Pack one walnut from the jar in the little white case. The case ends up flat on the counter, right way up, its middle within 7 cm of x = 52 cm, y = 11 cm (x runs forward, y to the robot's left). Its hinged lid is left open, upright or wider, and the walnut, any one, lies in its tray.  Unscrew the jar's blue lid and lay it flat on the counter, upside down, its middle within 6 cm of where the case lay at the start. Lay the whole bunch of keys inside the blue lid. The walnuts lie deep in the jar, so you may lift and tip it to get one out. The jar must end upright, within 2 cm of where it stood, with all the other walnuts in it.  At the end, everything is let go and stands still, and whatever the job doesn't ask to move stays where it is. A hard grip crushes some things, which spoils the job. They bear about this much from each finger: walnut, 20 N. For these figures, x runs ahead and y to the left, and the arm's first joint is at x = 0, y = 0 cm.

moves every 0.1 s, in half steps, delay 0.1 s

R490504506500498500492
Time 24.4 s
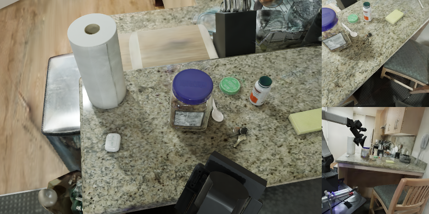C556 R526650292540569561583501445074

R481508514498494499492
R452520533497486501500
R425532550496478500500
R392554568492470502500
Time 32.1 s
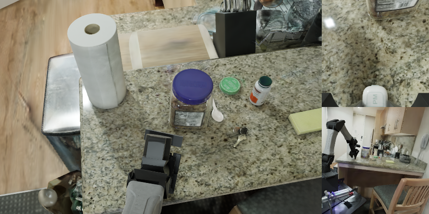C556 R503699321514585551597499474043

R556470515523506496500
R528474524521502495500
R512478527521498495500
R504482530518498496500
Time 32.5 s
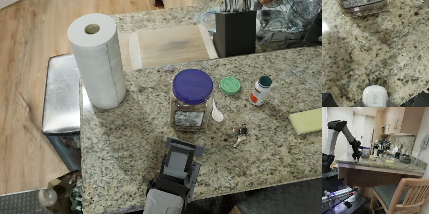C556 R510701319517583553595500470043

R503490527515498497500
R502494522513498498500
R500502516508498498500
R499502513505498498500
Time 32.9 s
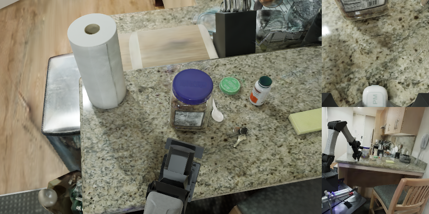C556 R510702320518581556595500470043

R499500511
R498500508
R496500507
R496502507
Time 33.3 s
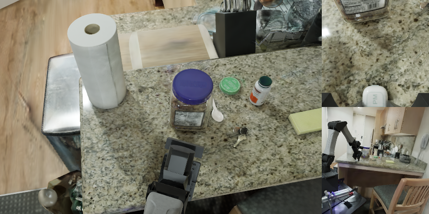C556 R511702321518580557596500470043

R497500505
R495500504
R496500503
R496500503
R496502503502500501514
R496500503502500501513
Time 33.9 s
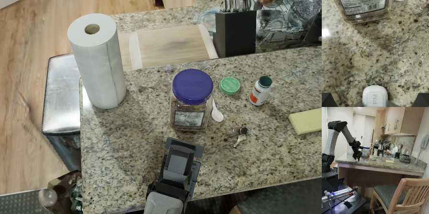C556 R511702321518580557596500471048

R496500503502500501508
R498492504
R500492504
R501492503
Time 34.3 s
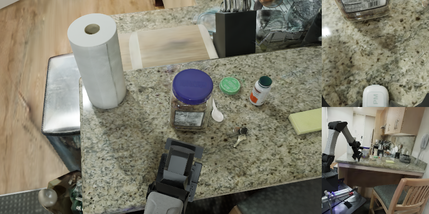C556 R510703321517580557596500471055

R501492503
R499486493498500499500
R497478480495500502500
R496472470478500506500
R494466458463500509500
R491466463451500514500
R493474471443500517500
R493496467435500519500
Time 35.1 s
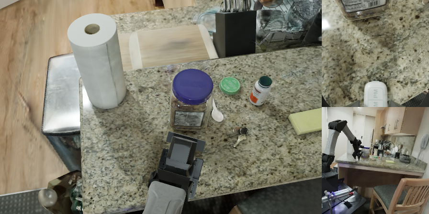C556 R510696322514588546596500471055

R488510452427500521500
R486510447427500521500
R488500455432500520500
R494496469449500513500
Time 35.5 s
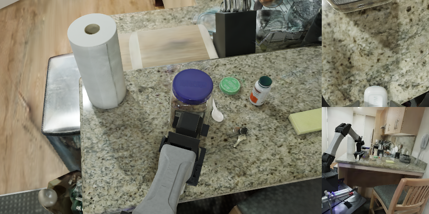C556 R511698323506598520596500471055

R497496480465500510500
R496500477477500505500
R497502480485500503500
R498506483489500503500
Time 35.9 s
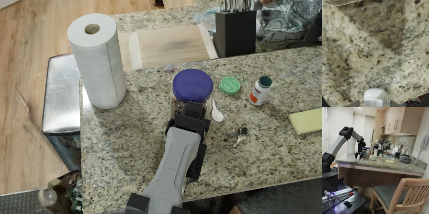C556 R511699323503599510596500471055

R498508487492500502500
R500512488492500502500
R500516488492500502500
R500520488493500501500
R500522488493500501500
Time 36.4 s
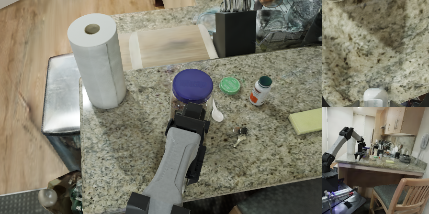C556 R511700322503600509596500471055

R499522490493500501500
R501522494
R502522496
R502522496
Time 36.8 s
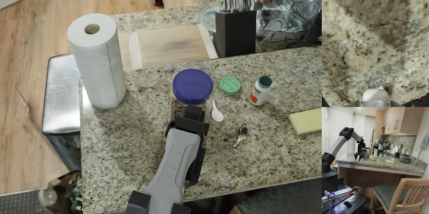C556 R510702321502600507596500471055

R502522496
R500520496
R502516496
R502514496
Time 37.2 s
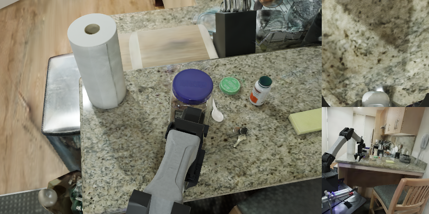C556 R510704321502600507596500471055

R502510496
R502510496
R502510496
R502510496
R501510498
R501510498
R501510498
R502504496496500500495
R501500494496500500495
R501492494
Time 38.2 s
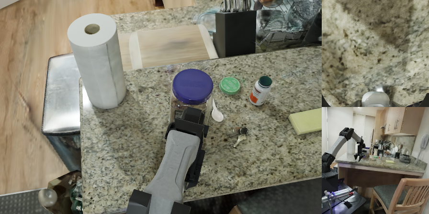C556 R510704321502600507596500471047

R501484494
R500480496
R501476498
R501476498
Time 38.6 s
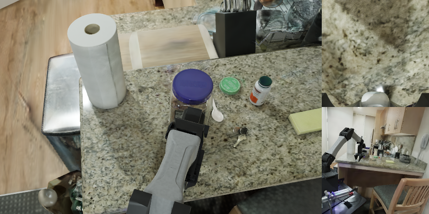C556 R510704321502600506596500471049

R501476498
R499476497
R499476497
R501476498
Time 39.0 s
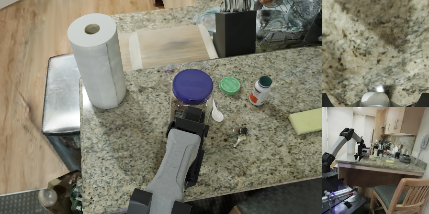C556 R510703321502600505596500471049

R501478498
R501484498
R499490497
R499494497
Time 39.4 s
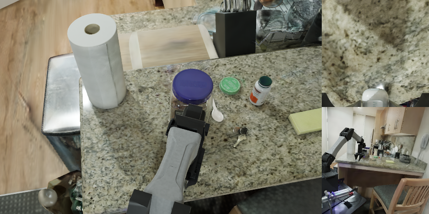C556 R510701321501600504596500471049

R501494503
R503494504
R503494504
R501494503
R500494504
R501494503
R503494504
R503496504
R501496503
R500496504
R501496503
R501496503
R501496503
R501496503
R501496503
R501496503
R501494503
R501492503
R501492503
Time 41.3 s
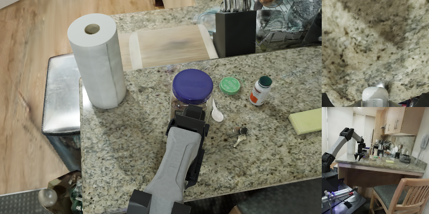C556 R510701321501600504596500471049

R501494503
hold
hold
R502498501502500501495
R502498501502500501495
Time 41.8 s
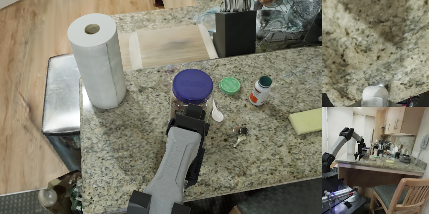C556 R510701321501600504596500471048

R499498502502500501495
R499498502502498501495
R499498502502498501495
R500500500500500500495
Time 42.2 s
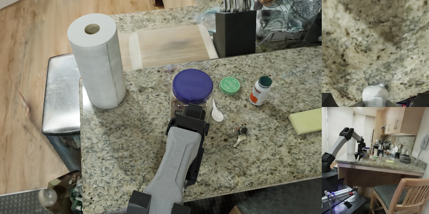C556 R510700321501600505596500471043

R500500500500500500508
hold
hold
hold
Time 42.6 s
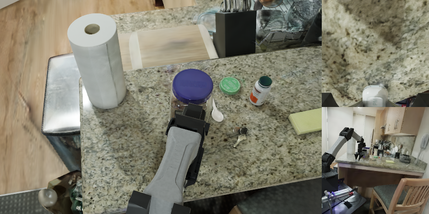C556 R510700321502600505596500471043

R499492497
R498482495497500501500
R501472503504500500500
R503464511511500497500
R504460514524500493500
R506460519535500490500
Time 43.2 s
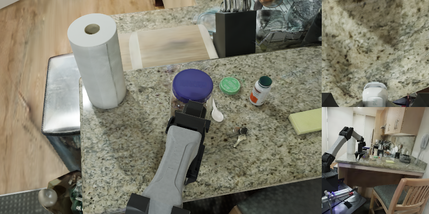C556 R511695323503599511596500471043

R506470515542500486500
R509480516543500487500
R518492526546502487500
R525496537547504485500
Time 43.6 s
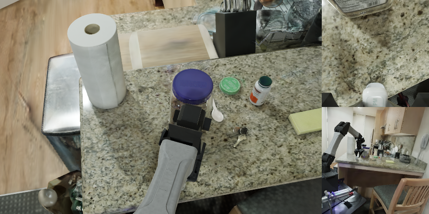C556 R511689322510595531596500471043

R535496544550506484500
R541494545552506485500
R542490544552506485500
R542486544553506483500
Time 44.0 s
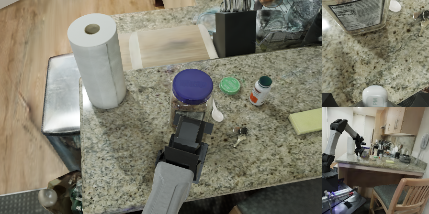C556 R515688326517584551595500468043

R539484544553506483500
R538484544553504483500
R537484541553504483500
R539482537554506481500
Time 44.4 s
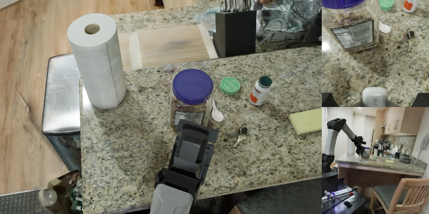C556 R519686330525568569594500466043

R537480536554504481500
R537476536554504480500
R538474535554504480500
R536472529554504480500
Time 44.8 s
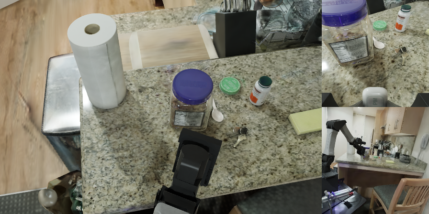C556 R524685333532548582593500463043

R536478526554504480500
R535490524552504480500
R529510518546504482500
R522526510541502484500
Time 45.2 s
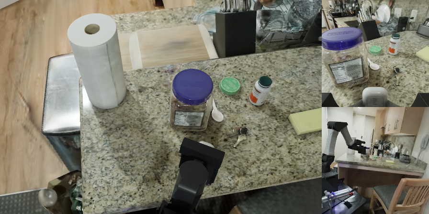C556 R529679337538520590592500461043

R513534498535502485500
R508534490535502487500
R502540488523500492500
R500548484511500497500
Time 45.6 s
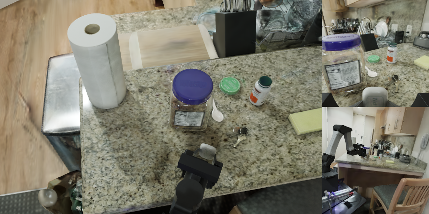C556 R530684337540504592592500460043

R501540487
R500534488
R500538488
R500546488494500503500
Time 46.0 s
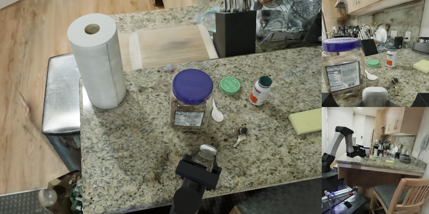C556 R530682337540498592592500460043

R501550487493500505500
R499552486491500504500
R498550487490500506500
R498532492494498503500
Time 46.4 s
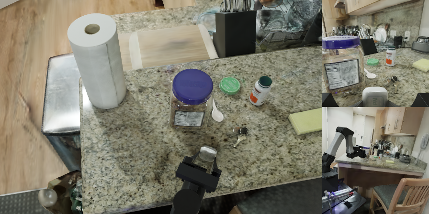C556 R530687335540501592592500460043

R498508499
hold
hold
hold
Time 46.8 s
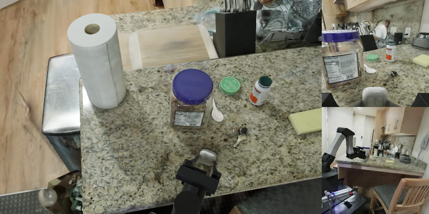C556 R530688335540501592592500460043

hold
hold
hold
R500502500499500502516
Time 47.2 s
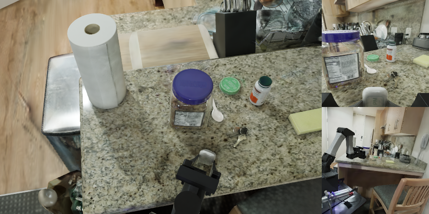C556 R530688335539501592592500461043

R500502500499502502516
R500502500499502502509
hold
hold
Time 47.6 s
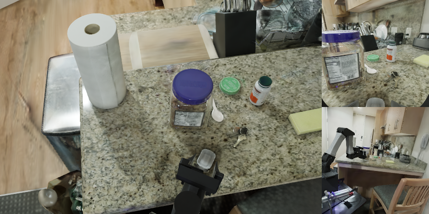C556 R530688335539501592592501461058

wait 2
R500498500495500502500
R499496497492500502500
R497470496491500504500
R497436496492500502500
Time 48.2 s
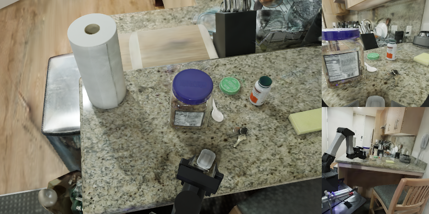C556 R530690335539506592592501461058

R493406501495500509500
R489400503495498518500
R479418514491494541495
R471436520489490562495
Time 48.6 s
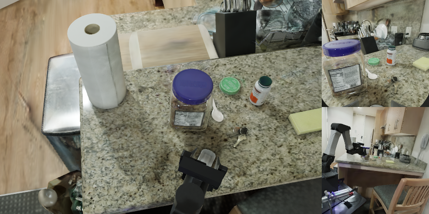C556 R529674335539507592592507461054

R461450526487486577500
R455462523486484584500
R454466521484484587500
R452464517483484589500
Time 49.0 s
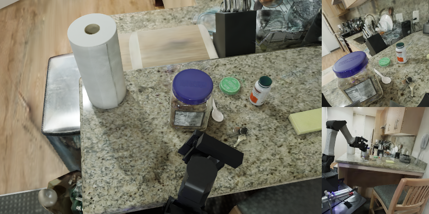C556 R526666342529521593586537465053

R449454518486482588500
R449450518488482589500
R451456519488482589500
R450470520484482592500
